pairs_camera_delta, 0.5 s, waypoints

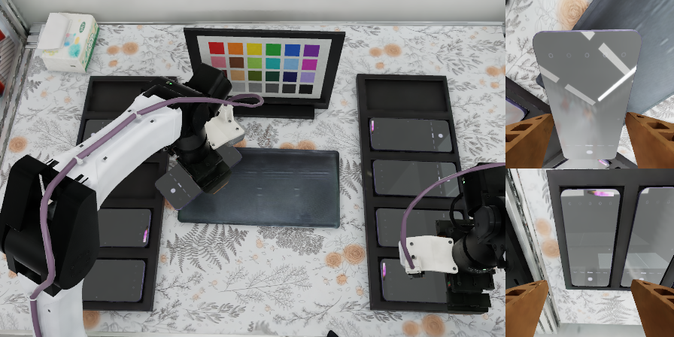R 325 171 763, 2 45 89, 4 -89 45, 87. L -102 -3 877, 2 36 93, 66 70 -28, 75. Camera 863, -2 -42 -91

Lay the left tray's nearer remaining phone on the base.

R: position x=+0 y=+0 z=+0 grip=+1 | L: position x=+123 y=+2 z=-1 rotation rx=-2.9 ry=-13.4 rz=-32.5 grip=-12
